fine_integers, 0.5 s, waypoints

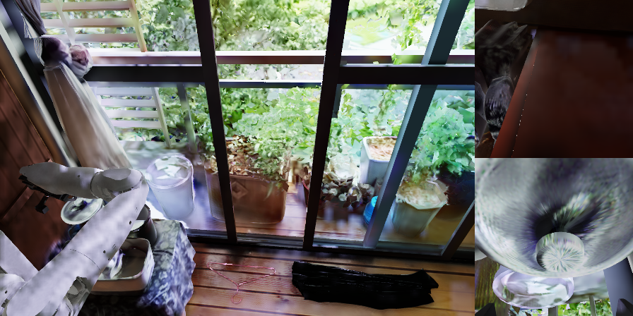R 576 144 687, 33 -10 -94, 28 96 0, 64. L 196 319 845, -2 1 -100, -5 100 1, 89. Camera -262 -742 1707, 73 13 -67, 12 -99 -7
57606,14404,68681,3996,27630,-697,6369,19596,31901,84469,845,-31163,-201,8917

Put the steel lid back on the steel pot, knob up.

60401,13989,61663,3891,27665,-626,6342,19596,31901,84469,845,-31163,-201,8913
